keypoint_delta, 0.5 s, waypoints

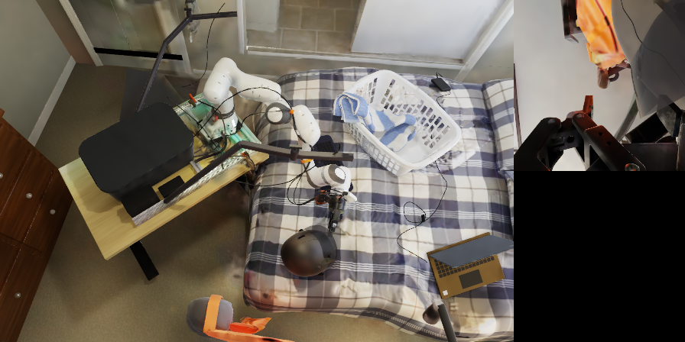R 348 1540 484, -28 0 -96, 0 100 0, 61. Camera 1642, 0 88 47, 100 0 0

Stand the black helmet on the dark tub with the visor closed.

R496522506502532503501437498
